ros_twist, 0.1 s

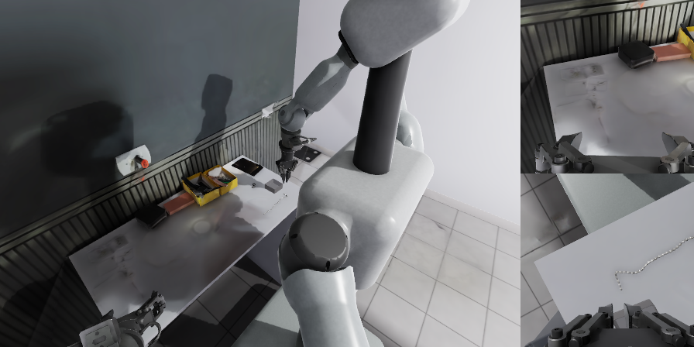R 367 -244 69, 0 0 -100, 44 90 0, 15. L 285 456 205, 73 -31 -61, -37 -93 3, 89. Camera -103 470 796, 51 -59 -63, -76 -66 1

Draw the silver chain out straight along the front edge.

right_twist: {linear: {x: 0.028, y: 0.026, z: -0.087}, angular: {x: -0.01, y: -0.02, z: 1.25}}
right_gripper: {position: 0.015}
left_twist: {linear: {x: 0.000, y: 0.000, z: 0.000}, angular: {x: 0.00, y: 0.00, z: 0.00}}
left_gripper: {position: 0.089}
